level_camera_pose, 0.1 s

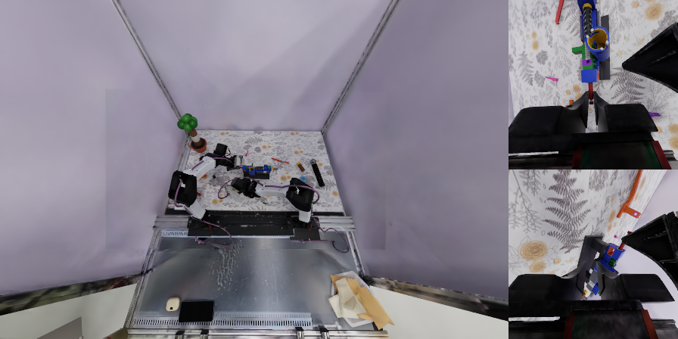R -54 891 434, -28 72 64, -28 -70 66, 24. L -105 866 518, 74 65 15, -2 25 -97, 9. Camera 972, 0 87 50, 100 0 0
R486723358472572564472430566024 L474716379574565515498525403009

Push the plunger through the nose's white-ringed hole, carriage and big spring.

R487723358471572564472430566023 L474716379574565515498525403000
